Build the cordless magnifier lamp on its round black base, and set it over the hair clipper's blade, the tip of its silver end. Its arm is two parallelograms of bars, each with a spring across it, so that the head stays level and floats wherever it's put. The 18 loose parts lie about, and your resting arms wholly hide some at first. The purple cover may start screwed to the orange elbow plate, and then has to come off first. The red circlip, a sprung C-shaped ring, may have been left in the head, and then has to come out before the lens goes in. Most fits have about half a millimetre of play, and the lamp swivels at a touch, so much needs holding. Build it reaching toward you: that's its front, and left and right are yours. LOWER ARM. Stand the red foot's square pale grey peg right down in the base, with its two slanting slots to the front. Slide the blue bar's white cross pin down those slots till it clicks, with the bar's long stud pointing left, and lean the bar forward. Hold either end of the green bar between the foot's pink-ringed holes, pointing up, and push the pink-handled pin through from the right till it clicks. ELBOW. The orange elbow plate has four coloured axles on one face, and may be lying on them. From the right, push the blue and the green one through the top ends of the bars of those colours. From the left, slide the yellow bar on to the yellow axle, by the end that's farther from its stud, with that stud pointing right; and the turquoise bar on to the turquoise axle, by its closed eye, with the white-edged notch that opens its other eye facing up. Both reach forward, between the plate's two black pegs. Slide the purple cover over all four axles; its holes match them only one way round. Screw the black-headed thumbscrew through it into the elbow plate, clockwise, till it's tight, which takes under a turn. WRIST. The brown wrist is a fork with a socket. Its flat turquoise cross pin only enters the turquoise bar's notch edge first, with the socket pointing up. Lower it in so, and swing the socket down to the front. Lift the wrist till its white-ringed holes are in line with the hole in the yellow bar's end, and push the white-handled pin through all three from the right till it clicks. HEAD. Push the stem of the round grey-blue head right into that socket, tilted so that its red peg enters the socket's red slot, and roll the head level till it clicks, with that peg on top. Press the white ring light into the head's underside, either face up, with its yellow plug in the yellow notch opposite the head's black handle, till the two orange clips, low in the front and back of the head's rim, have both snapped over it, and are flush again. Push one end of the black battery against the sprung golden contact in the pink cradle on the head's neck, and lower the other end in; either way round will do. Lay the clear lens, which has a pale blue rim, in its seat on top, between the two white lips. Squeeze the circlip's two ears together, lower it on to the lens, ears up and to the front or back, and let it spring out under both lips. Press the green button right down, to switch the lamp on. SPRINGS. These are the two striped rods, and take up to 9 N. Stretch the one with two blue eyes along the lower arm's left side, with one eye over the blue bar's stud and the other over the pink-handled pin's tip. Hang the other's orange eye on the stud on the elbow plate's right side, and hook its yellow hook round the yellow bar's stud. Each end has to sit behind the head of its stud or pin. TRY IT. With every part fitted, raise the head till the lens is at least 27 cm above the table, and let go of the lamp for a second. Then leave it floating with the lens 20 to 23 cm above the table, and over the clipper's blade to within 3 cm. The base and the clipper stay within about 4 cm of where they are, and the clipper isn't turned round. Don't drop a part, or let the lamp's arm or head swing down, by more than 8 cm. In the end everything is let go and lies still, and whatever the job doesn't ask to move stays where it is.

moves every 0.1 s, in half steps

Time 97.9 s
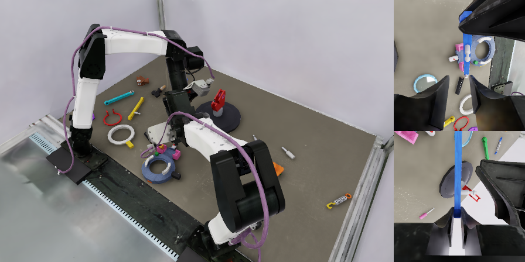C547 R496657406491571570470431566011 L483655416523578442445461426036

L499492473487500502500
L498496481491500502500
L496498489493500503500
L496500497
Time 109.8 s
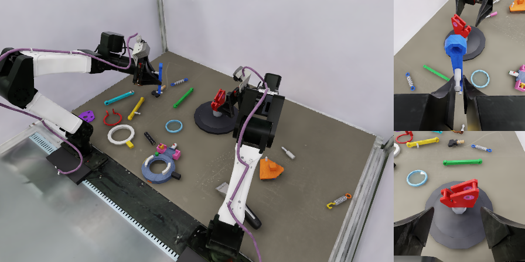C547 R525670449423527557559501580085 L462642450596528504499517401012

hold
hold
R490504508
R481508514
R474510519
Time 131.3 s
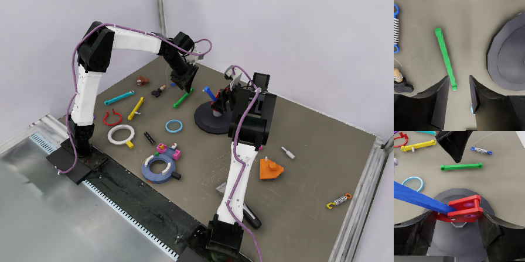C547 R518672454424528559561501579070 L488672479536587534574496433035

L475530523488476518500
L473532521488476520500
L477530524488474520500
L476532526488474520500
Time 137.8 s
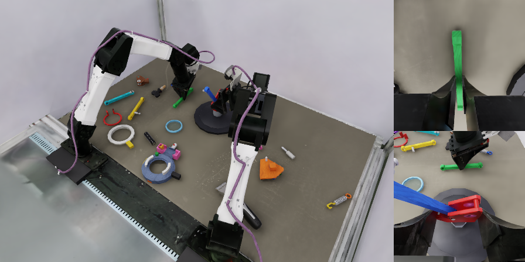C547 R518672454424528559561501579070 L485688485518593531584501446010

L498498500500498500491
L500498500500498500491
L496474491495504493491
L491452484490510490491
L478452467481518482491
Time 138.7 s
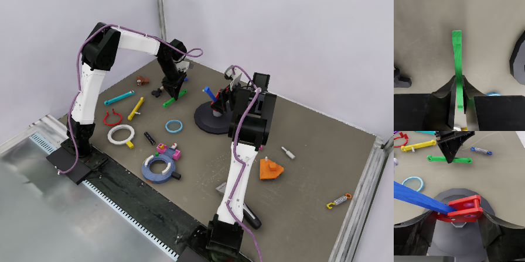C547 R518672454424528559561501579070 L475684478528595513579484440010

L486484436469540461491
L492478441470540457491
L493474443472540456491
L492474441470538455491
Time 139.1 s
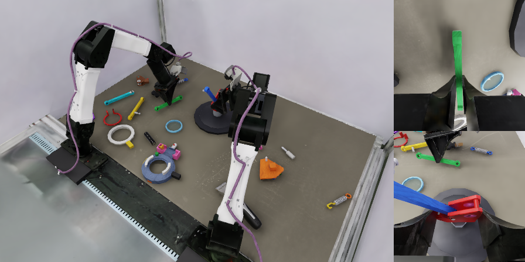C547 R518672454424528559561501579070 L469684471541591494568465435010

L488474436470538455491
L485474432468540457491
L482474429466540456491
L478472426464538456491
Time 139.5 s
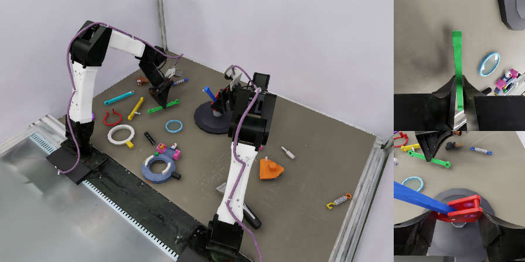C547 R518672454424528559561501579070 L463684465552581474551446433010

L477474424464536458491
L485478434468530465491
L491490443472524468491
L496502450475520472491
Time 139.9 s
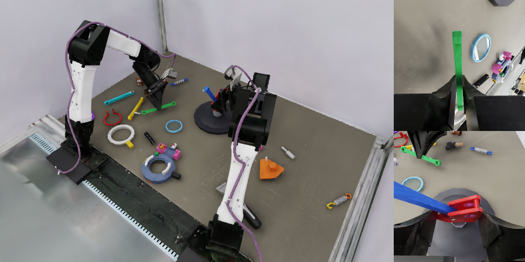C547 R518672454424528559561501579070 L459682460557572462537436433010

L495514454474516476491
L497516456474514478491
L499510465477510481491
L504508472481508484491
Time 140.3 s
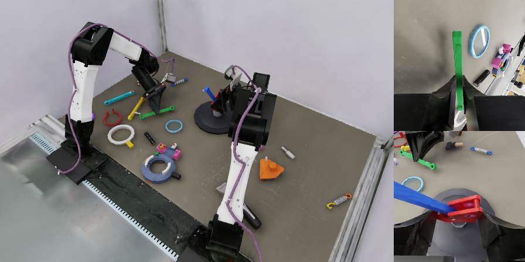C547 R518672454424528559561501579070 L458685457558569455531431434010

L507508475485504485491
L509508477484504487491
L508510479484502489491
L511514484486502487491
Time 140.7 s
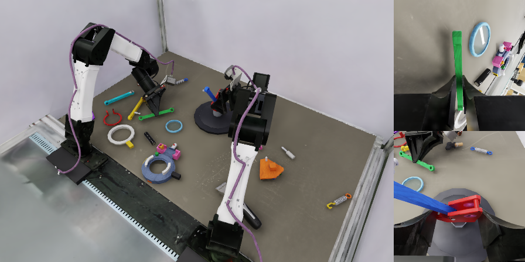C547 R518672454424528559561501579070 L457687456557567453530430435010

L511510484488500487491
L513506486488500487491
L513502486488500487491
L515498489490500488491
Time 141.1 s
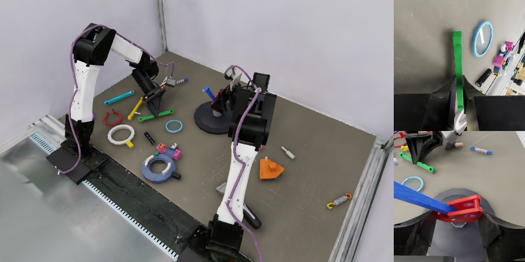C547 R518672454424528559561501579070 L457688456557567453530430436010

L515498489490500488491
L515498489490500488491
L512498490490500488491
L510498492492500490491
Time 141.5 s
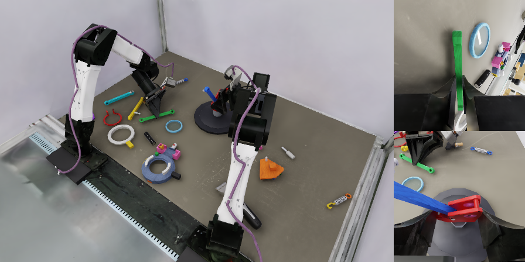C547 R518672454424528559561501579070 L458688455559564451528427438010

L507496495495500493491
L505496497
L502496498
hold
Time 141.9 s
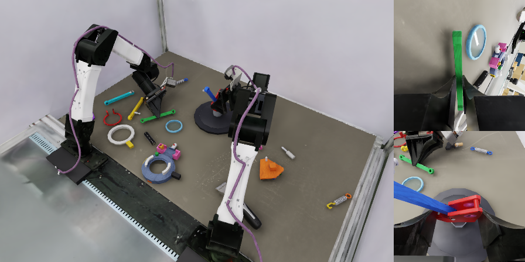C547 R518672454424528559561501579070 L459688455561561450525425439010

hold
hold
L501496494500500500514
L506492489500502500509
L506490489500502500515
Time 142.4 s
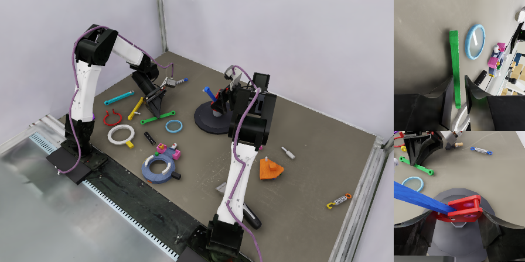C547 R518672454424528559561501579070 L459688454562560449525424440020

L506488493502500500506
L500486500504500501505
L494484507
L487480514505500503500
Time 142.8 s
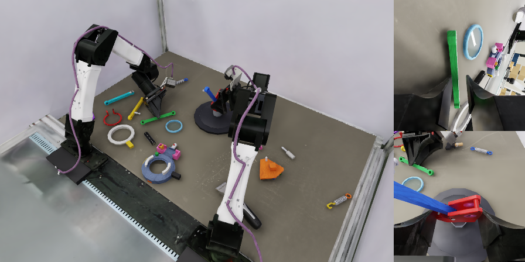C547 R518672454424528559561501579070 L459687453562559449525423441025

L482474519505500503500
L475466523505502503500
L471458531508502502500
L481446523514506511500
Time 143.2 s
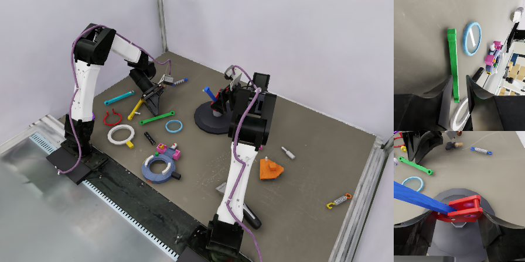C547 R518672454424528559561501579070 L456685456563559449525423442025

L488438508518510522500
L496448501526514534500
L500458498530516543500
L500476500533516550512
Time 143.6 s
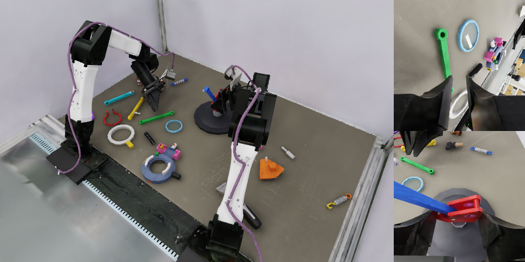C547 R518672454424528559561501579070 L458679456554569451528431433026

L493490503534512556512
L491494506535510558509
L490492510537508557500
L489488514539508557500
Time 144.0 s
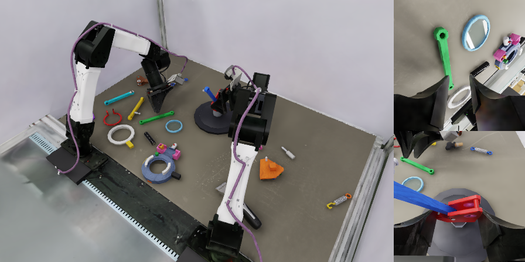C547 R518672454424528559561501579070 L460680454533584457535447423037

L489488516542508555500
L489490516541508557500
L487494516541508557500
L484496517541508559500
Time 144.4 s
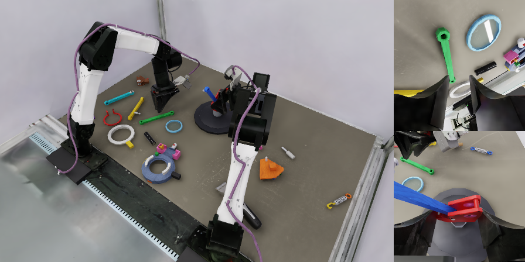C547 R518672454424528559561501579070 L463678453512595470537468413037

L480502516541508561500
L480502518541506561500
L480498518541508559500
L480492518534504546500
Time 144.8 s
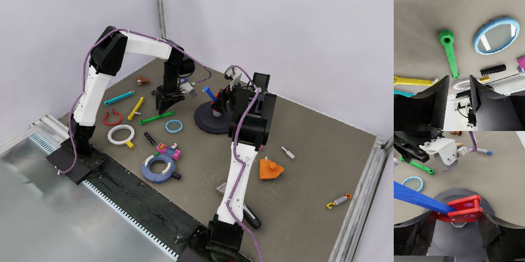C547 R518672454424528559561501579070 L464681452488598483536488408037

L480490518526500532500
L478486518520498522500
L482486519517496516500
L488488518516498513500
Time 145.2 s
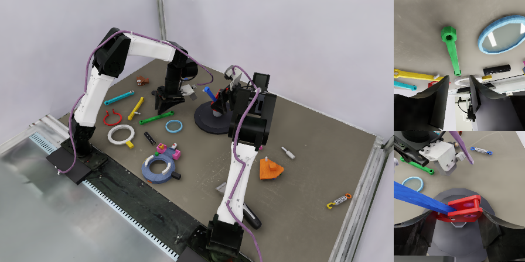C547 R518672454424528559561501579070 L463681452481597487537495407037

L491488516514498511500
L493490515513500509500
L494496509509500508500
L495500503505500505500
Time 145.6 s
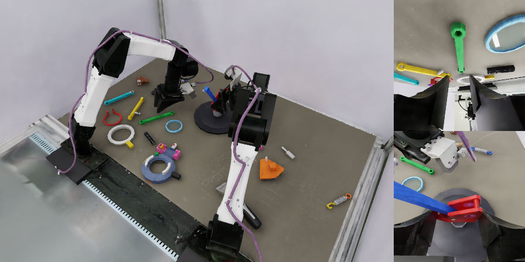C547 R518672454424528559561501579070 L462679454477597492538501407037

hold
hold
hold
hold
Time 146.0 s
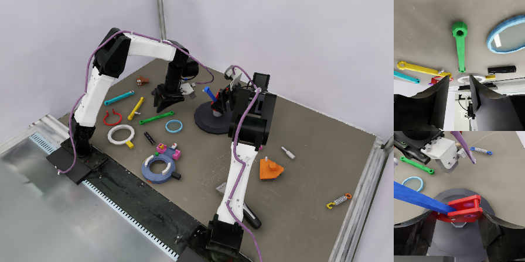C547 R518672454424528559561501579070 L462679454476597493538503407037

L499518496
L495532495498496498500
L493544493498494498500
L493546493498494498500
L500536498501494494500
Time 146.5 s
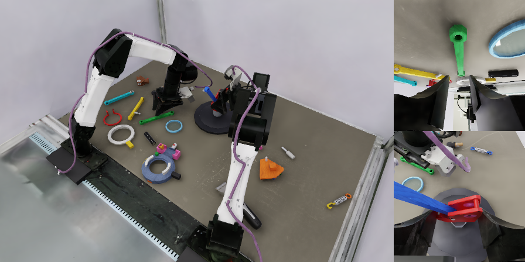C547 R518672454424528559561501579070 L461684453475597492539503408037

L504532501501496494500
L502532500501496494500
L502530500
L500528500
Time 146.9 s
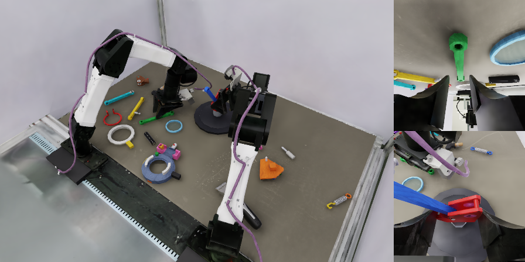C547 R518672454424528559561501579070 L461686453476597493540503408037

L500526502
L500528502
L498528500
L498524500
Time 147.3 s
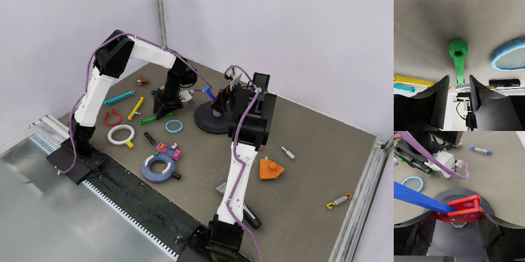C547 R518672454424528559561501579070 L461688453477597493540503408037

L498520500
L498514500
L496514499
L496512499
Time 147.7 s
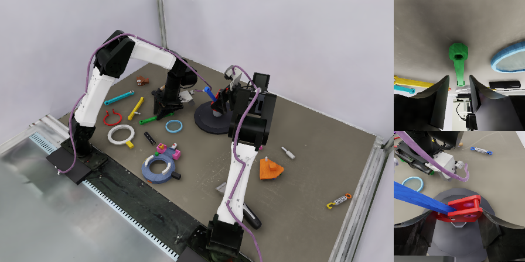C547 R518672454424528559561501579070 L461689453477597493540503408037

L496512499
L498510500
L500506502
hold
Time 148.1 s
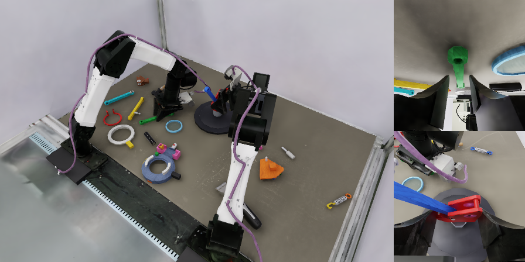C547 R518672454424528559561501579070 L461690453477597494540503408037

hold
hold
hold
hold
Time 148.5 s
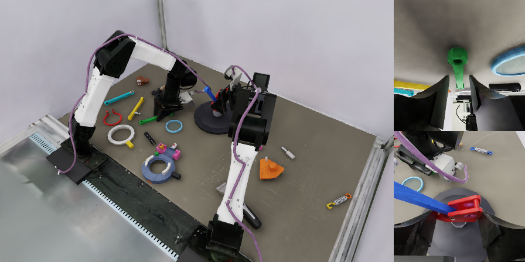C547 R518672454424528559561501579070 L461691453478597493540503408037

hold
hold
hold
L498500498500500502464
L498500498500500502464
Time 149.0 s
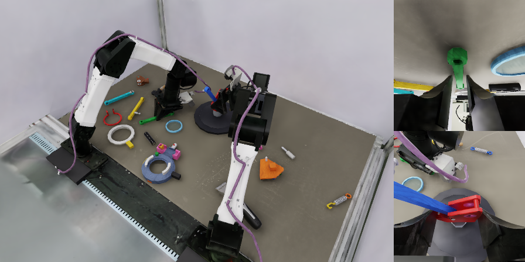C547 R518672454424528559561501579070 L461691453478597493540502408018

L498500498500500502476
L498500500500500502490
L498500500500500502490
L498500500500500502490
L499458504501504496490
L499416506504506493490
L505392513506514481490
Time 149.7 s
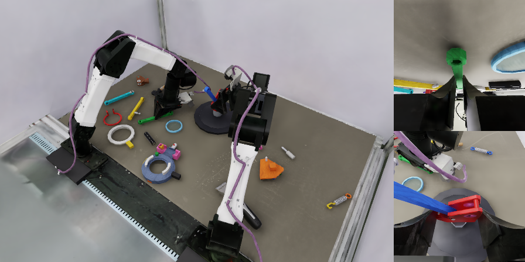C547 R518672454424528559561501579070 L460689452476597492540502408011

L518374524509524465490
L527376528512530451490
L531388527513536447490
L536408522512538449490
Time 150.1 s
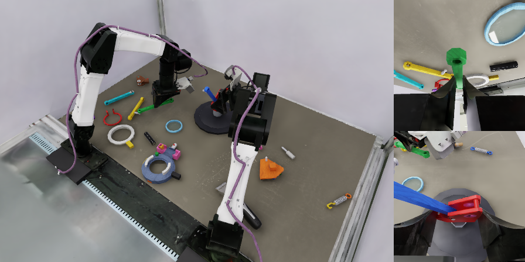C547 R518672454424528559561501579070 L461673455492600497531499405011

L540424516512540449490
L544434513510540449490
L548432514511540447490
L554428515514540444490
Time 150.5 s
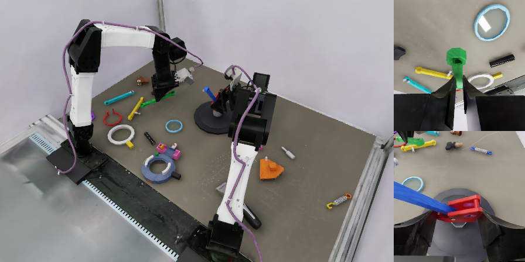C547 R518672454424528559561501579070 L464666455510599498516496401011

L556428515516540442490
L559428510516540442490
L565428509516542440490
L570428508516542440490
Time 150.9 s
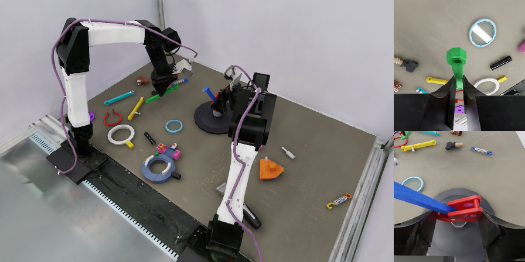C547 R518672454424528559561501579070 L467659455530596498500497400011

L570426508516542440490
L573426505517542438490
L575424503517540436490
L576422499519540437490
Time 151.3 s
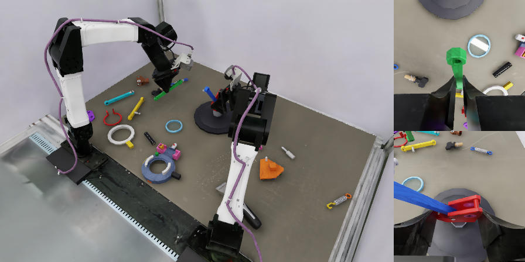C547 R518672454424528559561501579070 L473655454547588493485501401011

L580420500519542435490
L582418498519542435490
L584416497519542435490
L586416491519542435490
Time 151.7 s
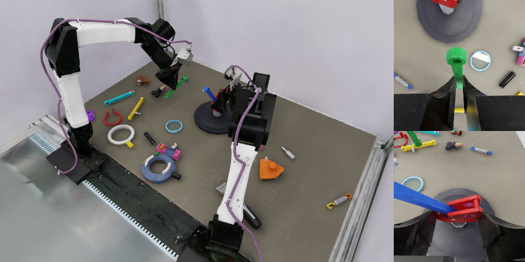C547 R518672454424528559561501579070 L479650453563577487471507404011

L589414483520542433490
L588412481520542431490
L588410481522542431490
L590406479523542429490
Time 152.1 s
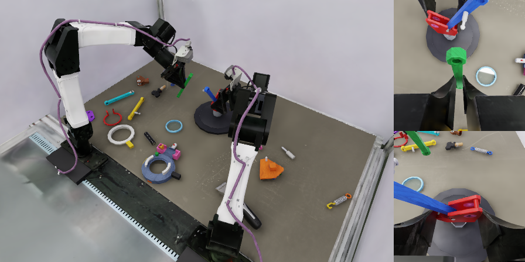C547 R518672454424528559561501579070 L487647452575562479461516409011

L593404476523542429490
L594408470523544429490
L595414464522546431490
L593426464519544435490
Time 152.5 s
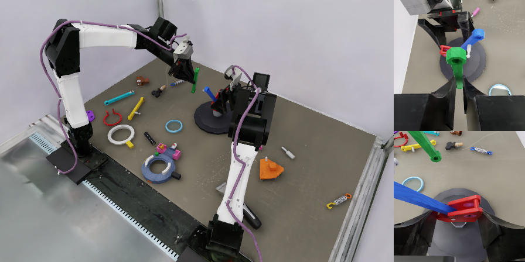C547 R518672454424528559561501579070 L496641450585544470454531417011

L587438465518540440490
L574446466517534446490
L555448472515526456490
L544454476514522462490
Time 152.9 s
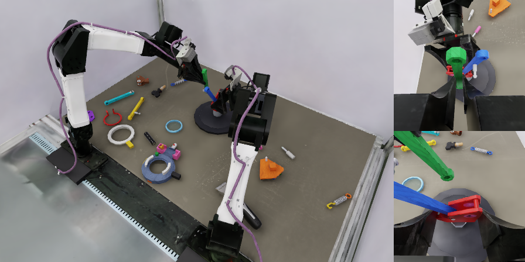C547 R518672454424528559561501579070 L504641448587532461451542424011

L535462479513518468490
L531474478509516473490
L529482475509516475490
L527480477507514477490
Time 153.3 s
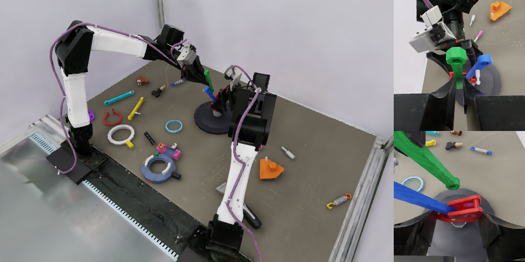C547 R518672454424528559561501579070 L507642447587527459451546426011

L527478479507514477490
L525476478507514477490
L522474480508512479490
L518472479508512481490
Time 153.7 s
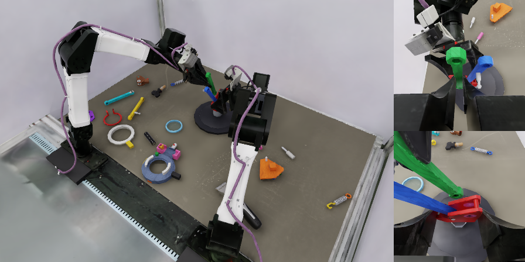C547 R518672454424527559561501579070 L509644446587525457450548427011

L516468481508510483490
L514466482508510483490
L514466482508510483490
L514466482508510483490
L512468482508510483490
L511468484508510483490
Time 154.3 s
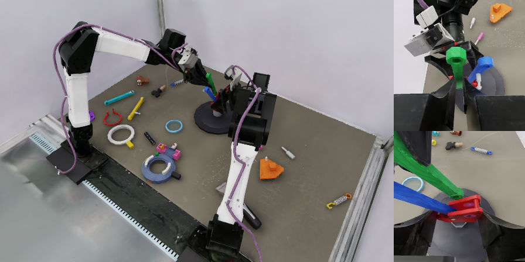C547 R518672454424527559561501579070 L509644446587524457451548428011

L511468484507510485490
L511468486507508485490
L509472487504508489490
L502484500503500495490
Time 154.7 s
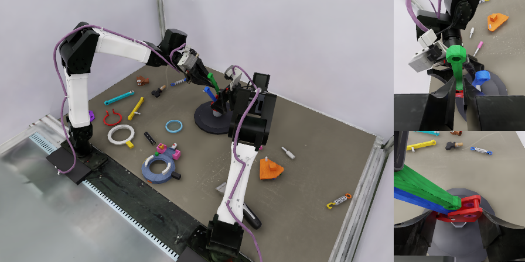C547 R518672454424527559561501579070 L511640442585518450449554433011

L494496517500494502490
L494500521499490504490
L494502519499492504490
L495502515499492504490
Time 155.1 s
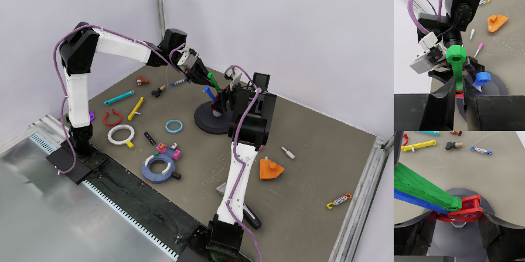C547 R518672454424527559561501579070 L511640442585518451450555433011

L495502513499492504490
L496502509499494504490
L497502505
hold
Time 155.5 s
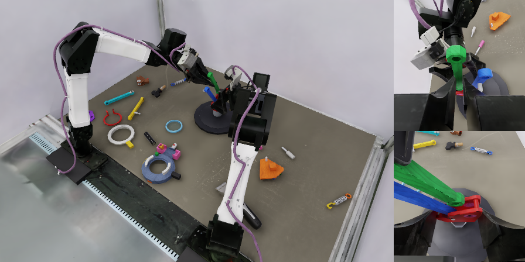C547 R518672454424527559561501579070 L511641443586519452450554432011

hold
L500496500
L500494500
L500496498
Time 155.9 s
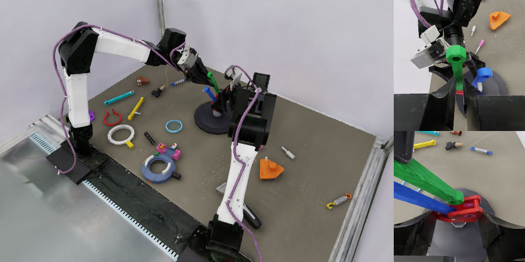C547 R518672454424527559561501579070 L510640443586519453451553431011

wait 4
L501502504
L502506509500502498490
L502510513
L503514513499504496490
L504512509499504496490
L506512501499506496490
